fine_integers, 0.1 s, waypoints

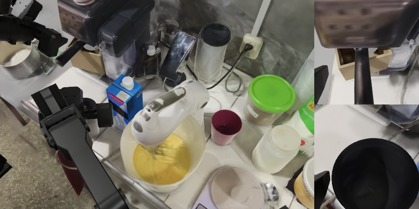R 260 208 145, 55 48 -68, 66 -75 0, 86. L 346 365 290, 77 2 -64, 2 -100 -1, 86. Camera 47 -211 789, 46 33 -82, 59 -81 0
26037,20795,14536,-24800,-9292,-10854,8564,34607,36462,28982,-28355,-167,-13204,8600

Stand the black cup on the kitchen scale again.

26360,21030,13736,-24815,-9400,-10782,8598,34593,36479,28958,-28351,-181,-13196,8600
